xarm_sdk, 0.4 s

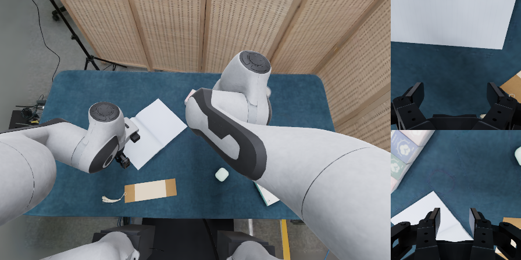R 456 -53 219, 2 22 -97, -97 -22 -8, 37. L 333 287 92, -13 22 -97, -63 -77 -10, 77. Camera 156 -15 858, 38 0 -92, 7 -100 2
right.set_servo_cartesian([456.4, -52.6, 219.4, -175.6, 12.2, -76.1])
right.set_gripper_position(371)
left.set_servo_cartesian([332.9, 287.3, 92.3, -174.4, 13.7, -38.0])
left.set_gripper_position(770)

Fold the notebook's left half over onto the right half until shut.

right.set_servo_cartesian([537.3, 62.1, 156.0, -172.4, 19.9, -67.2])
right.set_gripper_position(87)
left.set_servo_cartesian([338.7, 284.2, 29.0, -176.0, 13.7, -36.8])
